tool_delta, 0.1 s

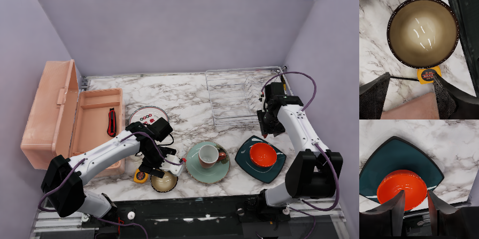R 361 786 443, 18 95 25, 98 -20 3, 34. L -100 816 314, 29 94 -16, -43 -2 -90, 66. Camera 924, -1 84 55, 100 1 0

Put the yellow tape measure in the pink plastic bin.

R500500500500500500501 L462519502503491489504
